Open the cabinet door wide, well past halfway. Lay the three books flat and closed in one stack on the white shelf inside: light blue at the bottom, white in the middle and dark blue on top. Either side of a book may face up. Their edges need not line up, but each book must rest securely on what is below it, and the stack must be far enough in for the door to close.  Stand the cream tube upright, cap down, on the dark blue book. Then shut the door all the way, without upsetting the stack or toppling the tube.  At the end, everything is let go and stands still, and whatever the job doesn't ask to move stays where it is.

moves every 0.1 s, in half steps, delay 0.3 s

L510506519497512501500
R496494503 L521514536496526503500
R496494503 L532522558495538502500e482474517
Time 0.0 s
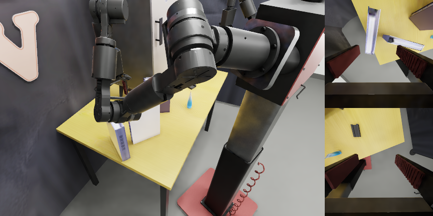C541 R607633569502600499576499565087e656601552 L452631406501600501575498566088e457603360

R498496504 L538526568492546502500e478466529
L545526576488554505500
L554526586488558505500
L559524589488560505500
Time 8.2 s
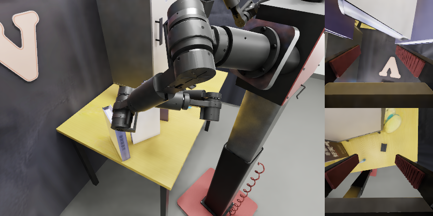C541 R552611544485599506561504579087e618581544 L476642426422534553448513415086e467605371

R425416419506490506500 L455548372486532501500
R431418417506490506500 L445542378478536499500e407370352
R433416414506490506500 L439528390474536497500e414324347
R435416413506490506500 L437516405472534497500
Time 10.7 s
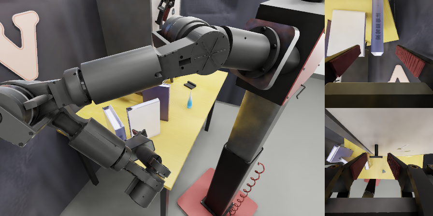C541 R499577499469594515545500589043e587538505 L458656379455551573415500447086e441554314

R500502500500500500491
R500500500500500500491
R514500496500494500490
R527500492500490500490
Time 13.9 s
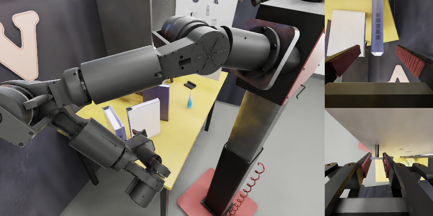C541 R598577541483594470412500548029e649562571 L458656379455551573415500447086e441554314

hold
hold
L493520512
L486540526496500498500
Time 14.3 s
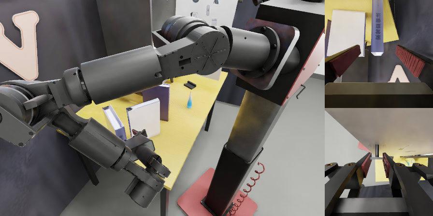C541 R598577541483594470412500548029e650561572 L458656379455551573415500447086e441555315

L480548537495500497492
L478550541496500498492
L478552541496500498488e504518502
L481552540496500498494e504518500
L480546533496498498495
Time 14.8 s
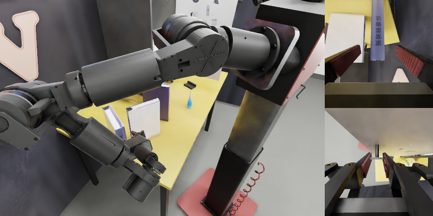C541 R598577541483594470412500548029e650561572 L455665385456554571415499448079e440557316

L484542530496498498500
L490524522498500499460
L495508513500500500460
L495502504500500500460
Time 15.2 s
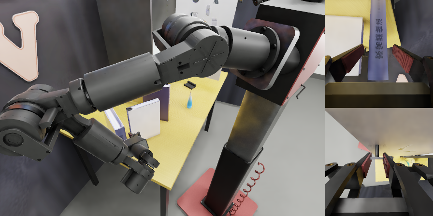C541 R598577541483594470412500548029e650561572 L451675392456557569415499447070e441561318

L499502502500500500460e503498490
L500500500500500500460e503498490
L500500500500500500460
hold
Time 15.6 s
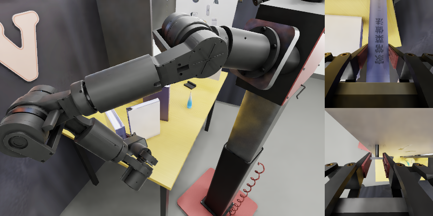C541 R598577541483594470412500548029e650561572 L451676394456557570415499447045e441562318

L500476500
L500452500
L485428515509500500490
L469410536517500502490
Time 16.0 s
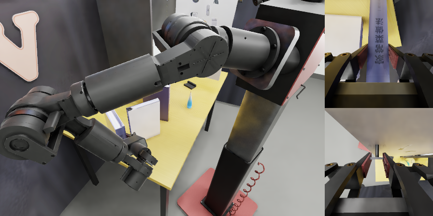C541 R598577541483594470413500548029e650561572 L451675393457558569415499447045e441560317

L458402557525502504490
L457404568532502504490e500460491
L462402575535502503490e503474490
L471402575537502499490
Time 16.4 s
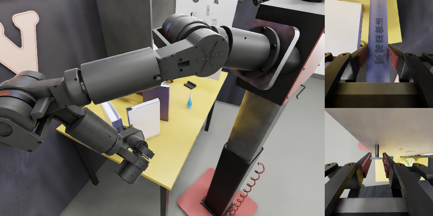C541 R598577541483594470413500548029e650561572 L447660398457551574415505447045e440551316

L499402574539504496490
L521400575540506494490
L556412560538508489490
L583424544536510483490
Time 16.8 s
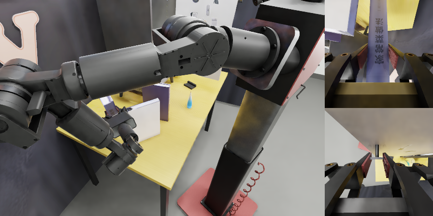C541 R598577541483594470413500548029e650561572 L441641413458531585415519451045e439548316

L603440533533510481490e516560483
L609452522530510482490e522570480
L612462515525510479490
L615466514523510478490
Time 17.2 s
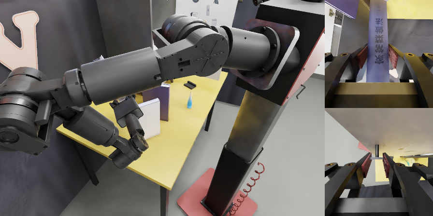C541 R598577541483594470413500548029e650561572 L457626423466513593415540464045e441555316

L619470516521508477490
L619476519519508478490
L616480528517508477490e550592495
L614482536517508477490e557594499
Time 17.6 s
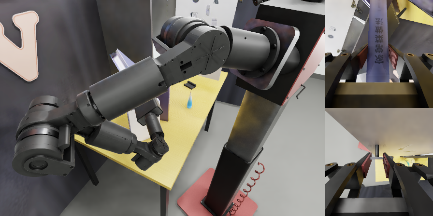C541 R598577541483594470413500548029e650561572 L480620426474502596421556477045e446570314

L606486552515506476490
L601488566513504475490
L593486580512502477490
L588486586511502476490
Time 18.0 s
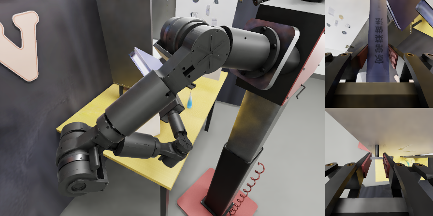C541 R598577541483594470413500548029e650561572 L503619434479496598430570488045e457589316

L580486593511500476490
L573486596511500476490
L568486602509498475490
L564486605508498477490e586558580
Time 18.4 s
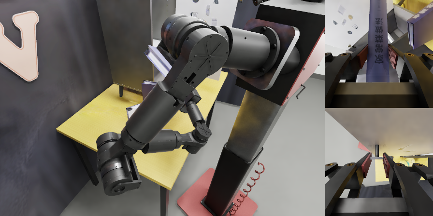C541 R598577541483594470413500548029e650561572 L521618451479494598443582493045e471608327

L554484606508496477490
L544484608509494475490
L528486597507494479490
L516486581505494482490
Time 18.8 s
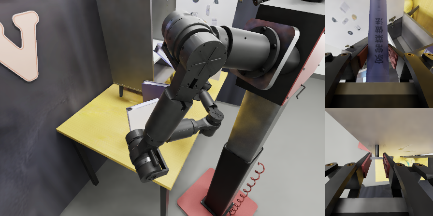C541 R598577541483594470413500548029e650561572 L534618472476493597458590496045e486619342

L506488544503496490490
L504488514e502498522
L502492501e492498511
L500492500
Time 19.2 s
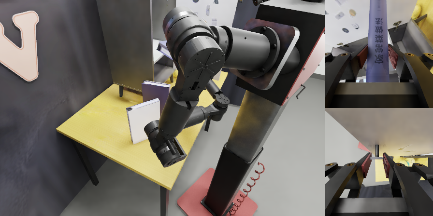C541 R598577541483594470413500548029e650561572 L537616487471494596470595497045e496623354

L500492500
L500494500
L500496500
hold
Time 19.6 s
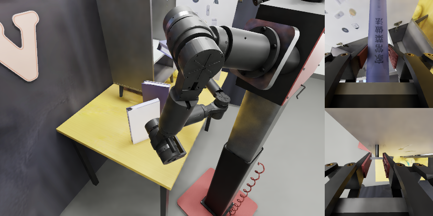C541 R598577541483594470413500548029e650561572 L537616487471494596470595497045e497623357

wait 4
L491498529502496492490
L481498560502492483490
L461498581502488479490
L445498591504484475490
L428500588503482477490e502482581
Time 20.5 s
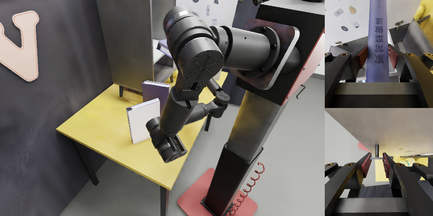C541 R598577541483594470413500548029e650561572 L535616493468495595475597497045e498623361

L420504582502484479490e489476580
L415506574504486484490
L413512569503488486490
L425518555500492491490
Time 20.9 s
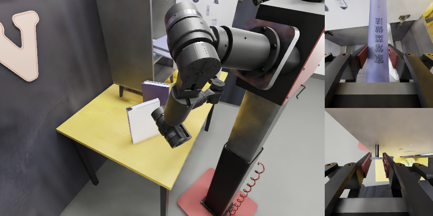C541 R598577541483594470413500548029e650561572 L522617510457499590493600498045e501621373

L435520545e460474536
L460528528e464478528
L474532515
L490536506
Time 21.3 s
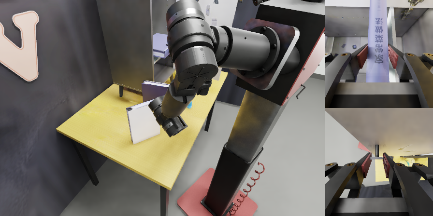C541 R598577541483594470413500548029e650561572 L507620522452502588502600499045e498617381

L496532503
L500518500500500500540
L498508499500500500540e493492510
L501504498500500500540e489490512
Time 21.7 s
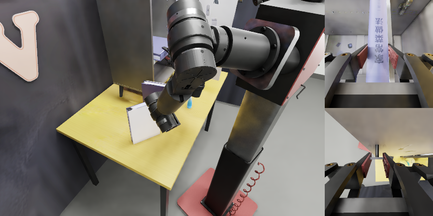C541 R598577541483594470413500549029e650561572 L503627524452501588500600499045e495615384

L503504499499500502522
L505506496498500499506
L507508495
L529508488
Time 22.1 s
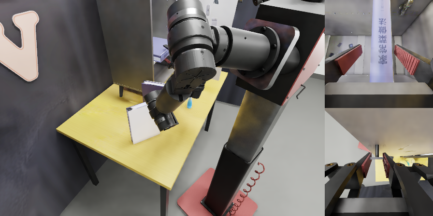C541 R598577541483594470413500549029e650561572 L504625524452499588499600501085e494614386

L546506482
L554486502e527490530
L550466525e525478550
L528454540
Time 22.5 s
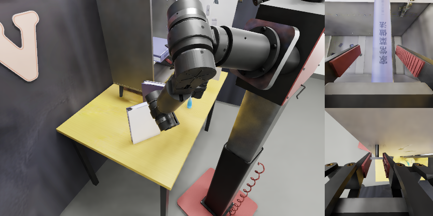C541 R598577541483594470413500549029e650561572 L509625522451499587500600501086e496614388

L508456545
L480478537
L460496528e472476523
L451506524e465476520
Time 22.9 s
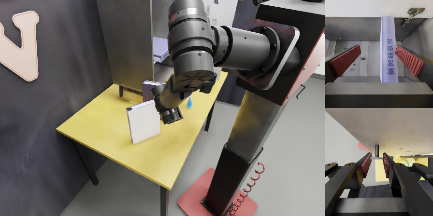C541 R598577541483594470413500549029e650561572 L516617528452499588500600500086e499611394

L448504524
L448506524
L447506523
L447506522
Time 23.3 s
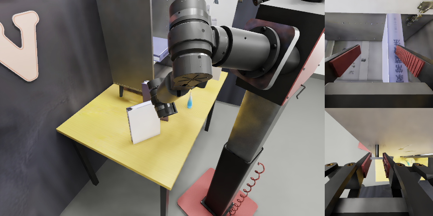C541 R598577541483594470413500549029e650561572 L509615534453499588500600501086e495607398

L450508521
L469508511e485484510
L486506501e491488509
L491506500
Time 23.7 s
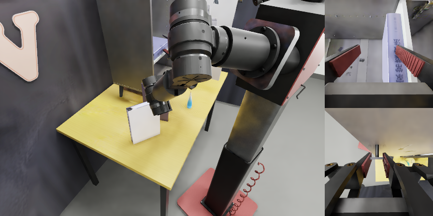C541 R598577541483594470413500549029e650561572 L500615539453499588500600501086e491605399

L494508499
L496506500
L496506500
L496506500
